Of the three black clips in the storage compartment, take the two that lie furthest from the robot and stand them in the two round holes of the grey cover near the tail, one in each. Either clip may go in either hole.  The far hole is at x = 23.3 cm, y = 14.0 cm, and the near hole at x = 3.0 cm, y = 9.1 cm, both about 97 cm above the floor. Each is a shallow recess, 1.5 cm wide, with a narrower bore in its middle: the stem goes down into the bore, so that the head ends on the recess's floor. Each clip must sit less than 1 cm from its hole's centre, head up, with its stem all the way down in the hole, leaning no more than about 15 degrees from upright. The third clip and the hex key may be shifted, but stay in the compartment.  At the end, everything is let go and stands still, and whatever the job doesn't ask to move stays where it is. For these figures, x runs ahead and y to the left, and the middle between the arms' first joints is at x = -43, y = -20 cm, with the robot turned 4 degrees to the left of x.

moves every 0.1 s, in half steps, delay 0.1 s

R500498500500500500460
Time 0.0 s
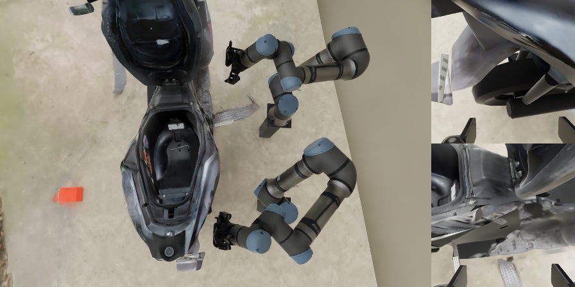C579 R512783393450586504505498600088 L498786208452588502504500600088

R500496500500500500460
R500496500500500500460
R500496500
R500496500500500500460
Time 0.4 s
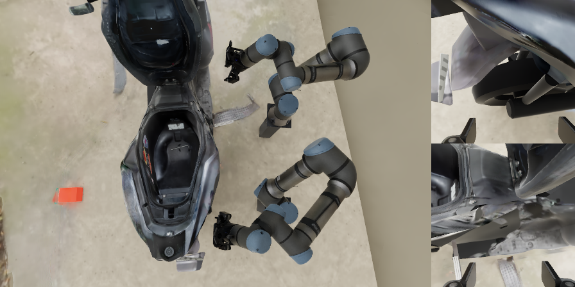C579 R512783393450586504505498600063 L498786208452588502504500600088

R500498500500500500462
R500498500500500500470
R500498500500500500470
R500498500500500500485
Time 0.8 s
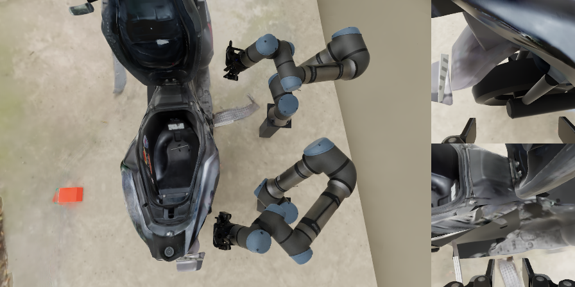C579 R512783393450586504505498600025 L498786208452588502504500600088

hold
R496494499
R487478494503498504500
R471452487508498509500
R451418476513496516500
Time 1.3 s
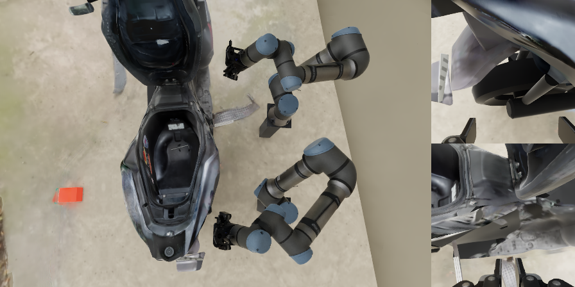C579 R511782393450586505505498600018 L498786208452588502504500600088

R433380463516494524500
R416342448520492533500
R405302431521492541500
R399266412520490547500
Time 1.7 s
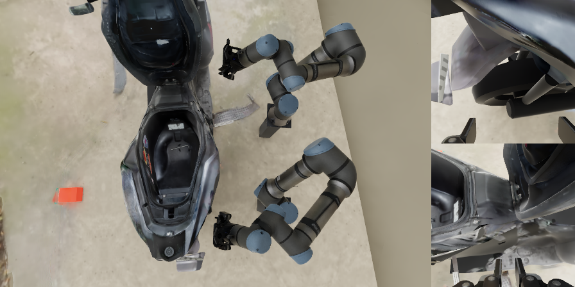C579 R504769389442581509503492600018 L498786208452588502504500600088

R422310426515492538500
R424286412512492545500
R429260397509494549500
R446304414507496541500
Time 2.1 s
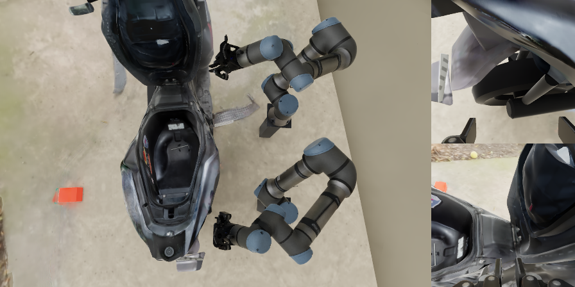C579 R493744379428568512502485599018 L498786208452588502504500600088

R452268397502496548500
R465238380497496555500
R475286403498496545500
R489254388491496552500
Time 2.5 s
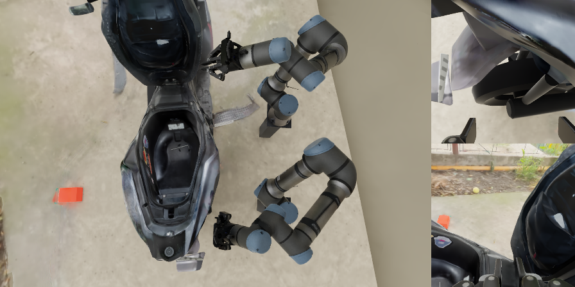C579 R487716367415552511503483599018 L498786208452588502504500600088

R506232383483496556500
R510284407486498545500
R528258402478498548500
R546248405470498552500
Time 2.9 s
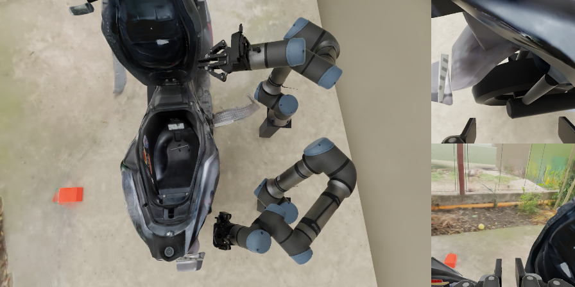C579 R486686353406533508504488599018 L498786208452588502504500600088

R542298426475500541500
R557286429467500542500
R571286439459500542500
R586280448450502541500
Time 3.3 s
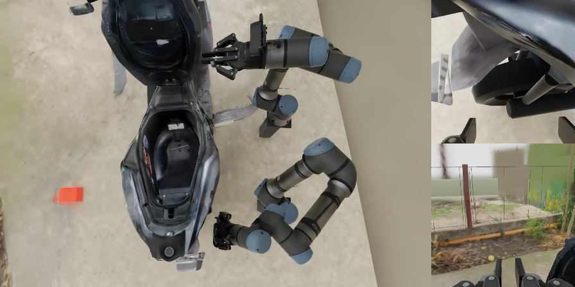C579 R491659343401516505505501600018 L498786208452588502504500600088

R597286463442502541500
R600308481439504535500
R597338499436504527500
R588370515436504519500
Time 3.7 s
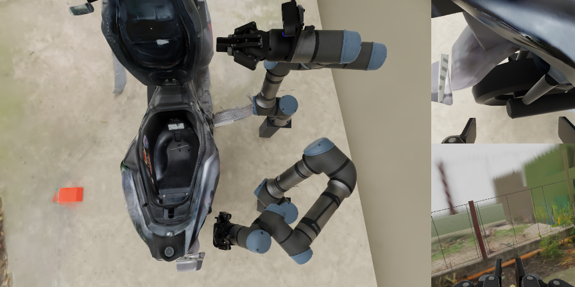C579 R502633337400499504503523597018 L498786208452588502504500600088

R577404525439504511500
R566434531442504506500
R555460535449504501500
R544482533455504496500
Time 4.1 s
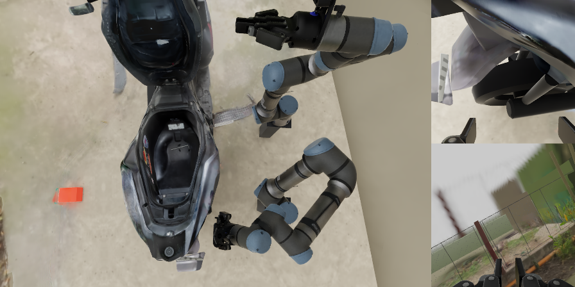C579 R512619340400494506502548588018 L498786208452588502504500600088

R534496531461504495500
R525504526468504493500
R518508521475504494500
R513508516483502495500
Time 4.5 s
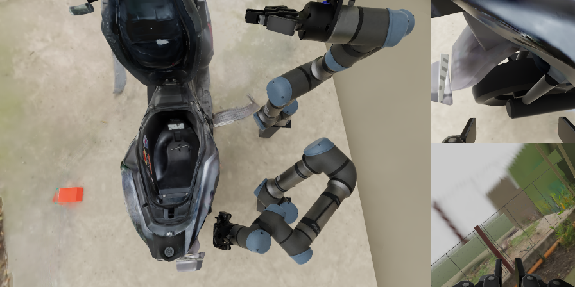C579 R516617343400496509505562578018 L498786208452588502504500600088

R508506509489502496500
R505504505493500497500
R502502502
hold
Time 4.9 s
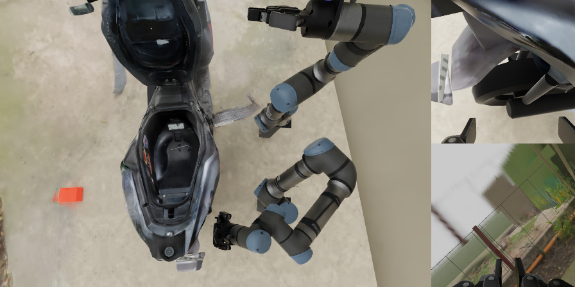C579 R517618345400499509506566575018 L498786208452588502504500600088

hold
hold
hold
hold
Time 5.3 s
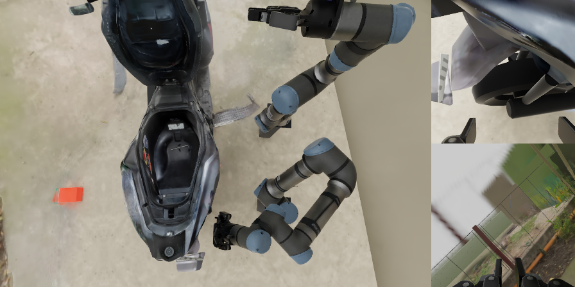C579 R518618345400499509506567574018 L498786208452588502504500600088

R492506514495500497500
R468526548482498489500
R427564596463496476500
R372620640444494457500
R384610626450494460500
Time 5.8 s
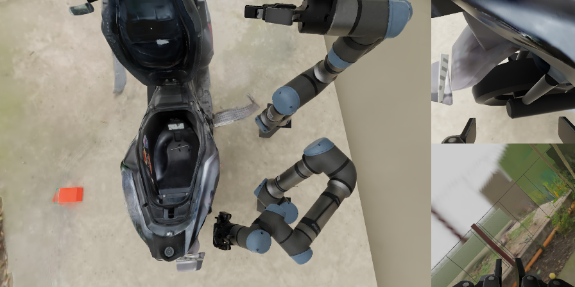C579 R514621350400504508509571570018 L498786208452588502504500600088

R336674632439494442500
R372642593455494453500
R328720583448492432500
R363680554460494444500
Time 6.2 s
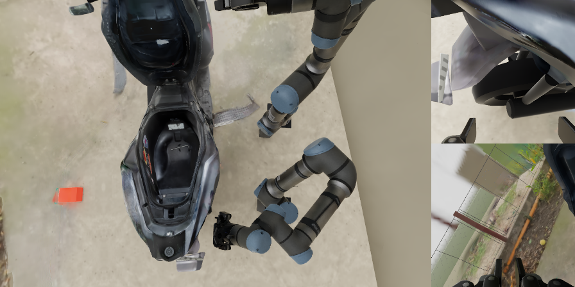C579 R498637365403525502523582552018 L498786208452588502504500600088

R327770530456490420500
R366718513466492435500
R343808474466488410500
R385744469476488429500
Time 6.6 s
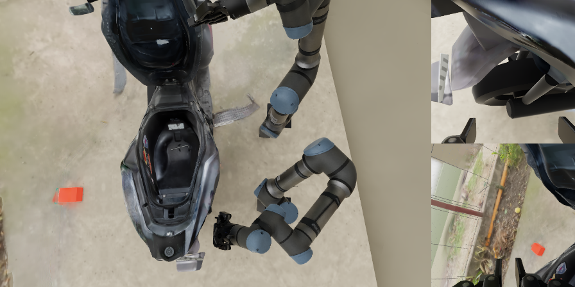C579 R479664371414551492544581538018 L498786208452588502504500600088

R418686470483492446500
R417756431487486425500
R441702441490488441500
R441794396495482412500
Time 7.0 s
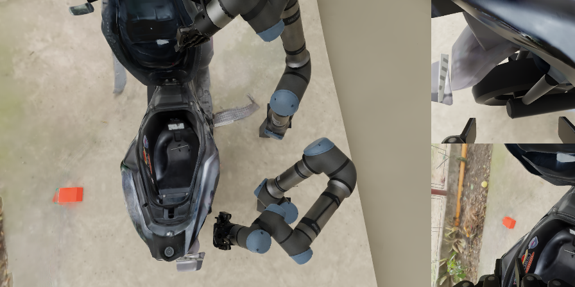C579 R467692366432572483564569534018 L498786208452588502504500600088

R461734413498484429500
R480794376505478410500
R493724402506482432500
R517760377513476421500
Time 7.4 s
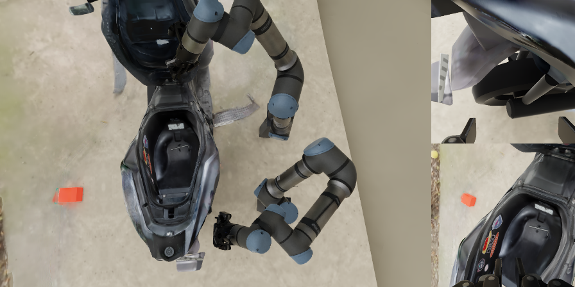C579 R461723355460589478581545538018 L498786208452588502504500600088

R520694405510480441500
R540710394517476434500
R552696400519476436500
R550666414517478444500
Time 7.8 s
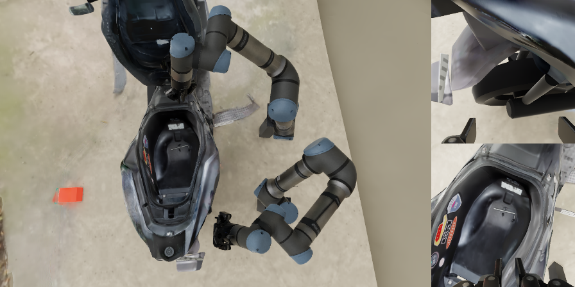C579 R463750342489597481586519547018 L498786208452588502504500600088

R538618439514484461500
R526572463508490476500
R513540481504494487500
R507520491503498493500
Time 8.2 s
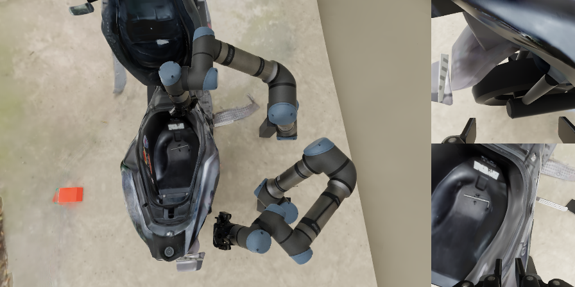C579 R468766334508599486584501554018 L498786208452588502504500600088

R501510496
R500506498
hold
hold
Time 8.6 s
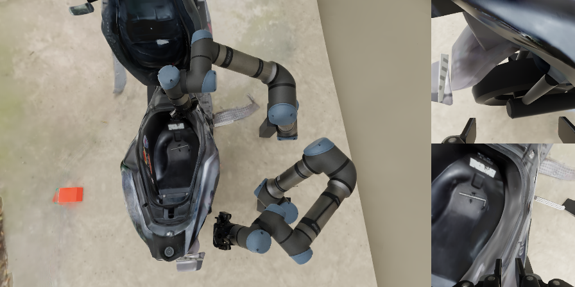C579 R469768333510599487584498555018 L498786208452588502504500600088

hold
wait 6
R494508499
R475532496
R448570491500502500500
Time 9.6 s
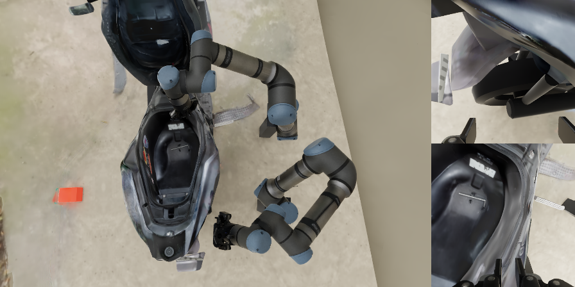C579 R468768333510599488584498555018 L498786208452588502504500600088

R416618482500504500500
R390668472502506502500
R374716465502508502500
R399680469502506502500
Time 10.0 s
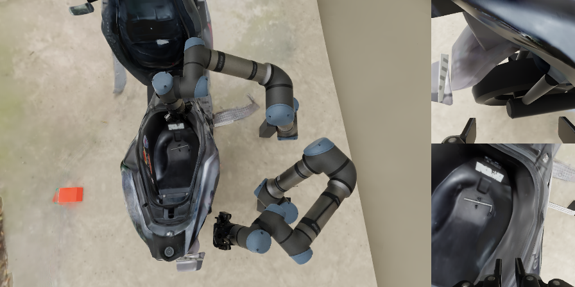C579 R459780331509599487584499554018 L498786208452588502504500600088

R400712465502508502500
R408740459504508501500
R431696465502508502500
R436728460504508501500
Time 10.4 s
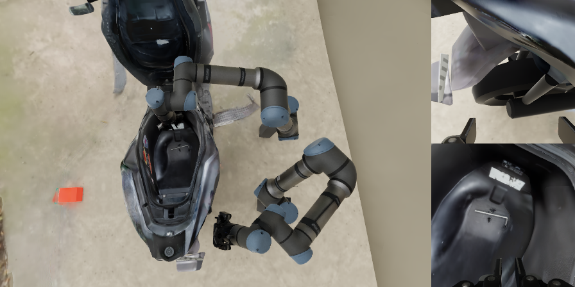C579 R446805327508599488586499551018 L498786208452588502504500600088

R450750456502508502500
R463702464502506502500
R475722460502508502500
R491728459502508502500
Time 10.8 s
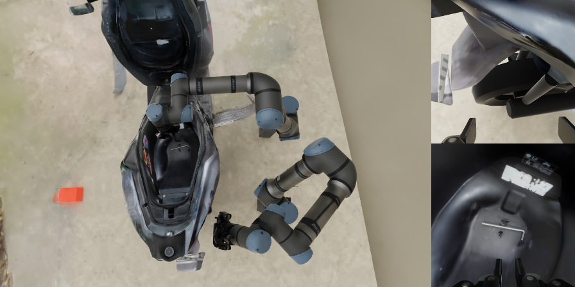C579 R439831322507599489588499548018 L498786208452588502504500600088

R503736457502508502500
R515726459502508502500
R522696466502508502500
R522648474502506502500
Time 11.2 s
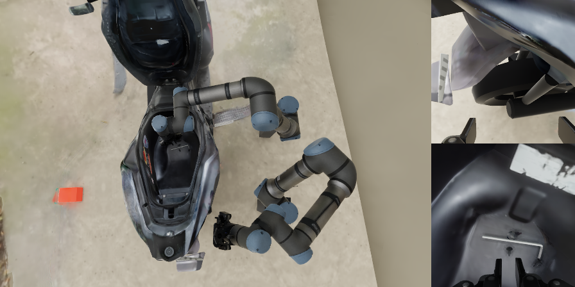C579 R438858318505599489589500545018 L498786208452588502504500600088

R518598485
R512558490
R509532494
R506516497
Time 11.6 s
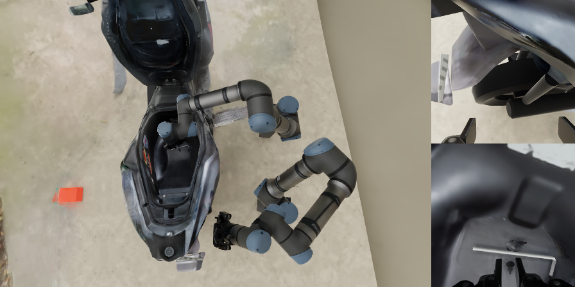C579 R440871315504599490590501543018 L498786208452588502504500600088

R506510499
R504506499
R504506499
R502504500
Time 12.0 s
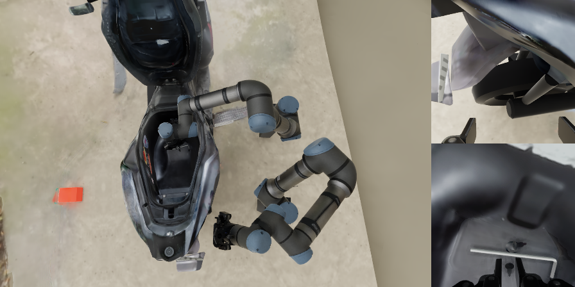C579 R441873315504599490590500543018 L498786208452588502504500600088

hold
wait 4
R500508498
R503528493
R505540491
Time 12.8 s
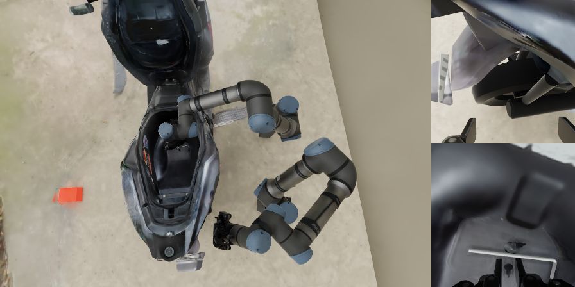C579 R441874315504599490590500543018 L498786208452588502504500600088

R505536493
R505526495
R504516497
R502508498
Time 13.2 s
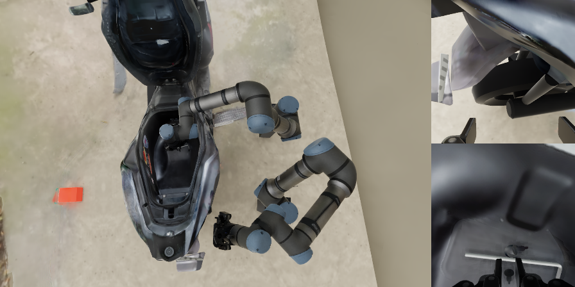C579 R441878314504599490590500543018 L498786208452588502504500600088

R500504498
hold
hold
R502502498
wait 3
R502502500500500500483
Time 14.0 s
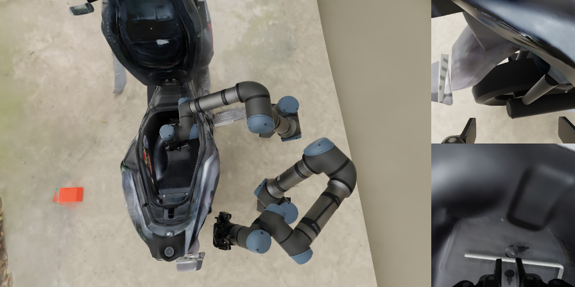C579 R441878314504599490590500543018 L498786208452588502504500600088

R502502500500500500483
R502502500500500500483
hold
R504500499500500498492
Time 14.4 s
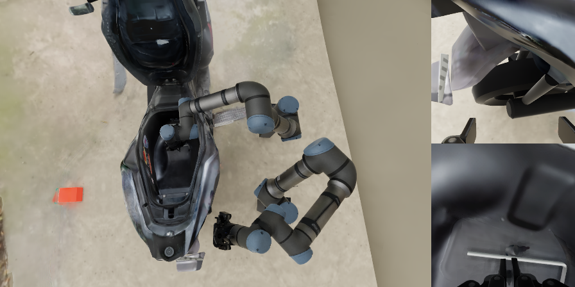C579 R441878314504599490590501543009 L498786208452588502504500600088

R504500499500500498492
R504500499500500498492
hold
hold
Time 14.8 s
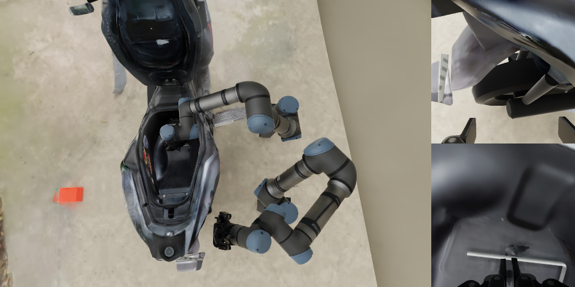C579 R441878314504599490590501543009 L498786208452588502504500600088

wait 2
R500492502
R500478502
R501470504
R498472502
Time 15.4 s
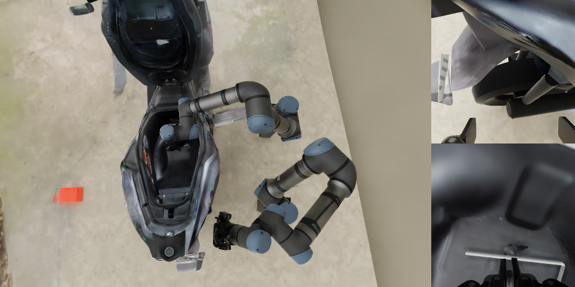C579 R442878314505599490590500543009 L498786208452588502504500600088

R496474503
R496480503
R496486501
R496488501
